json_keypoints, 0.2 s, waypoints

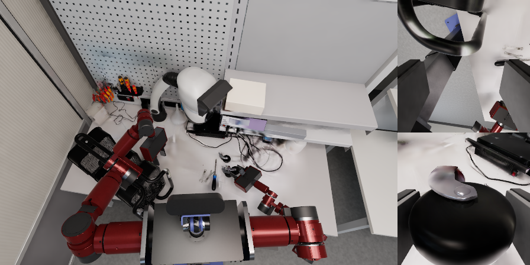R 398 -254 171, 67 57 -47, 67 -74 5, 59. L 374 176 457, -30 -11 -95, 87 -43 -23, 54. Camera -95 -1 1496, 51 -2 -86, -4 -100 0
{"right": {"points": [317.0, -322.3, 227.1, 371.7, -224.7, 168.5, 424.0, -283.3, 172.5]}, "left": {"points": [410.5, 189.4, 571.0, 406.5, 160.0, 448.9, 342.0, 191.7, 465.8]}}

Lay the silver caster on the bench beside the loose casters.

{"right": {"points": [323.8, -360.4, 179.3, 387.5, -269.6, 122.2, 429.3, -322.7, 124.6]}, "left": {"points": [410.4, 189.4, 570.7, 406.7, 160.0, 448.7, 341.8, 191.7, 465.5]}}
